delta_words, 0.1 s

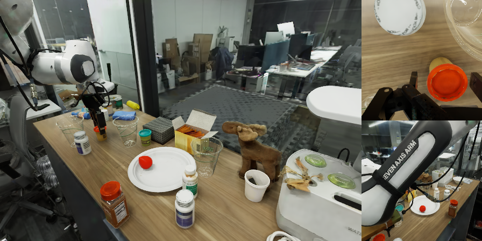R -345 376 674, 0 100 -1, -62 1 79, 68. Camera 423, -1 45 89, 100 2 0

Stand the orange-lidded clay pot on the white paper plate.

R down 2 away 6 tipaway 0 close 41
